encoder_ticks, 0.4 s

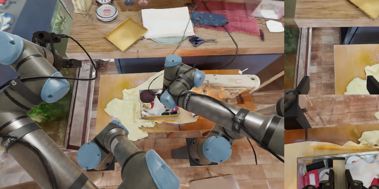R joints -44 -85 -126 -76 107 227, 265 -111 113, -42 2 -91, 7 100 -1, 19. L joints -46 -53 -110 -86 72 41, 371 359 410, 47 -1 -88, -2 -100 1, 88. Camera -23 42 940, 41 0 -91, -5 -100 -2
1545,1078,619,1188,3262,4632,19,1522,1443,791,1067,2865,2518,88

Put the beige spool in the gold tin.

1493,1111,567,1185,3224,4522,0,1522,1443,791,1067,2865,2518,88
